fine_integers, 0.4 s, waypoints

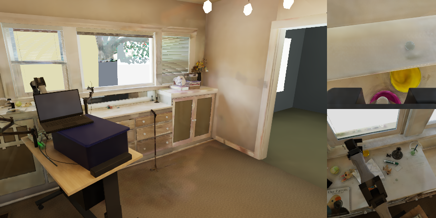R 577 -54 43, 52 -25 -82, -43 -90 0, 17. Camera -2247 705 617, 64 -72 -27, -75 -67 0
57661,-5388,4328,27978,-6337,8883,1728

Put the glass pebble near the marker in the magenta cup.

57174,-5640,3295,28099,-6322,8514,1003
